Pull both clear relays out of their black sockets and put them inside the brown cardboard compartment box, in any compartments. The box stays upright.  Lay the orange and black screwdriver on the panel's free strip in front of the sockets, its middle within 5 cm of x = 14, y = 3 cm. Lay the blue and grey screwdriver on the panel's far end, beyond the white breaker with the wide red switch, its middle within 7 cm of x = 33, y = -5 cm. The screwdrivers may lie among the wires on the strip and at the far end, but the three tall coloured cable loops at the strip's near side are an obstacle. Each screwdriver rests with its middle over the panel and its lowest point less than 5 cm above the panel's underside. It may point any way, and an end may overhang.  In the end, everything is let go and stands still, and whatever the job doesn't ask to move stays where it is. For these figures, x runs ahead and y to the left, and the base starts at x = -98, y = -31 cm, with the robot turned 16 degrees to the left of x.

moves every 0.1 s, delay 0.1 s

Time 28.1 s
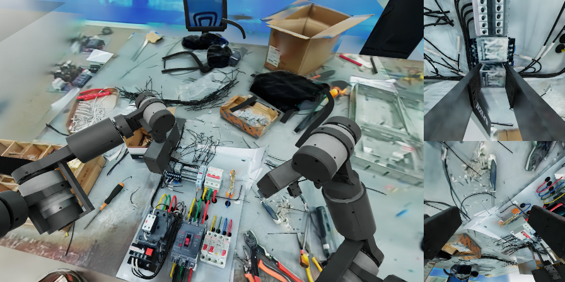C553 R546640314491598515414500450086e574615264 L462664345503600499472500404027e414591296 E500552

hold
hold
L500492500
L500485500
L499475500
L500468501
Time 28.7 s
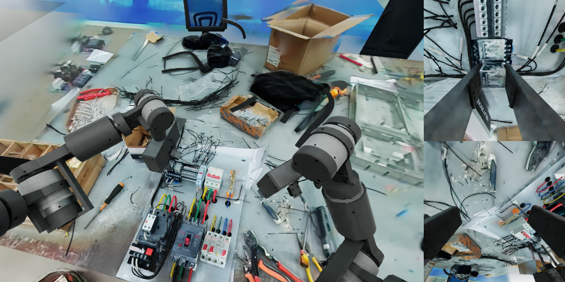C553 R546640314491598515414500450086e574615264 L462660344503600499472500404027e412590297 E500552

L490464499
L481462497
L460477494500497500490
L443491491500496500490
L436499489500497500490
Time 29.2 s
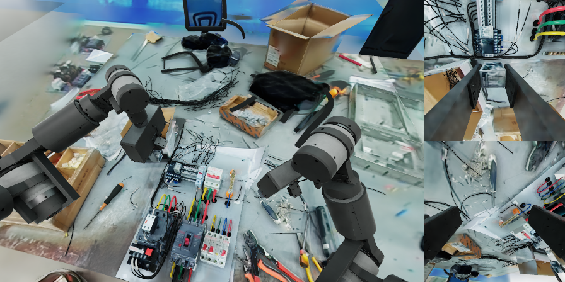C553 R546640314491598515414500450086e574615264 L450644342504600500474501403027e402588297 E500552

L435501489500496500490
L435501489500496501490
L436501489500497501490
L436502488499496500490
L435502488499496500490
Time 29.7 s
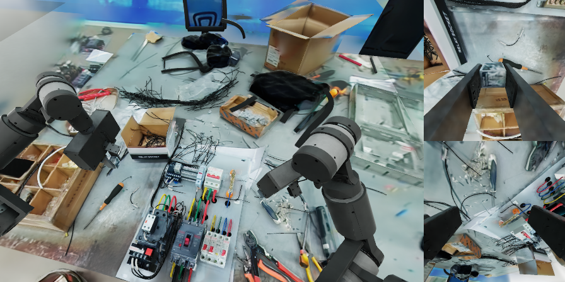C553 R546640314491598515414500450086e574615264 L415644337504600499481500402027e375593287 E500552

L435501488500496500490e462501471
L436500489500496500490e465499471
L440501489500496500490
L443501490500496501490
L458501492
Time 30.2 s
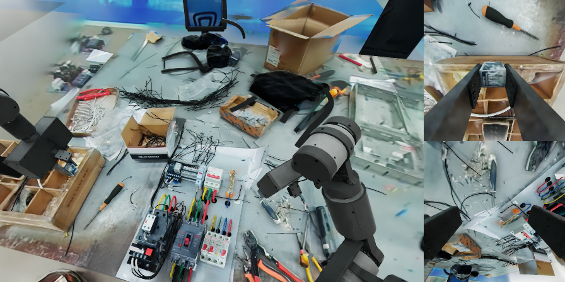C553 R546640314491598515414500450086e574615264 L378645330504600499487500401027e355591273 E500552

L471500494
L486499497
L497499499
hold
hold
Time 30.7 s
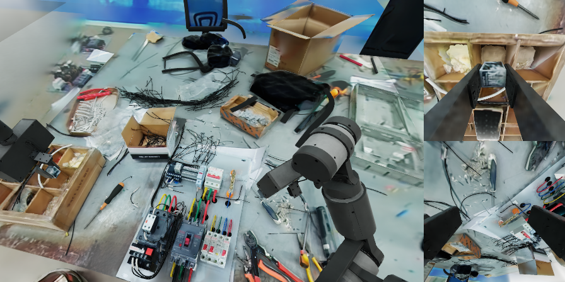C553 R546640314491598515414500450086e574615264 L371645329504600499489500401027e351590268 E500552

L501510500
L503521501501502500490
L502527500
L500530500
L500527500
L500522499
